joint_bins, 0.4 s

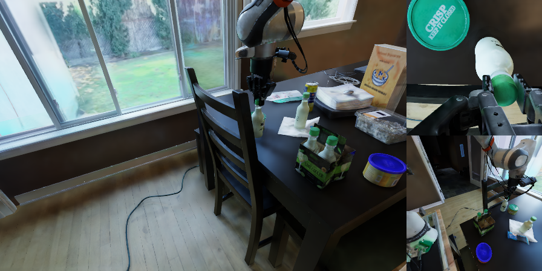R joints -8 29 0 -98 -1 126 -99, 660 -92 174, -1 -1 -100, -100 -1 1, 26. Camera 105 394 494, 77 -33 -54, -44 -89 -8

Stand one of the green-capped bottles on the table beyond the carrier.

128 131 128 127 128 132 128 40
